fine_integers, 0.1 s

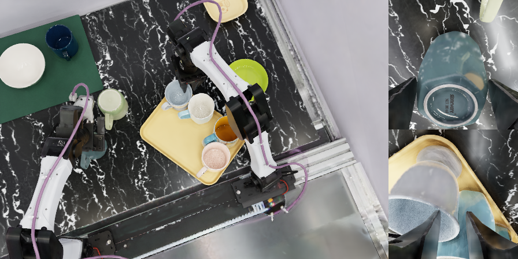R 364 -182 95, 0 16 -99, -2 -99 -16, 29. L 311 167 105, 40 -14 -91, -40 -92 -3, 76. Camera -20 -58 1306, 20 -7 -98, -35 -94 0
36354,-18171,9550,-29805,301,-32,2858,31061,16686,10550,29471,-6295,6611,7633

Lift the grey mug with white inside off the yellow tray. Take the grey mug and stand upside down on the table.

36315,-18248,7335,-29791,428,-87,2792,31292,16695,9212,29420,-6255,6518,3550
